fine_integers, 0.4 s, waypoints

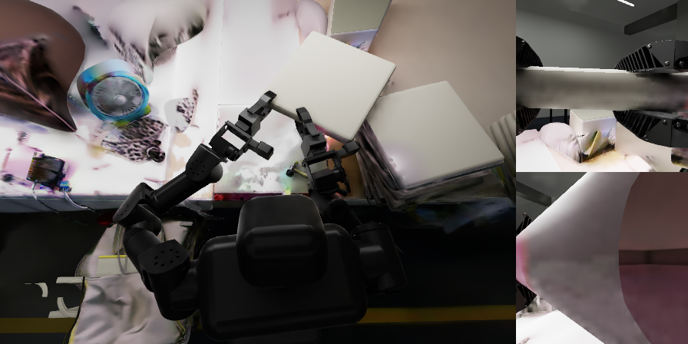R 468 -143 361, 98 20 0, -1 0 -100, 31. L 537 -62 362, 71 -70 -1, -1 0 -100, 31. Camera 13 43 1080, 35 -4 -94, -11 -99 0
46831,-14250,36132,-12960,10693,-10568,3105,53691,-6213,36152,-7453,17650,-17481,3096

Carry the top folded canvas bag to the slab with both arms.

47747,-5875,29726,-13666,9157,-9173,0,52816,3215,29794,-8827,16230,-16240,0
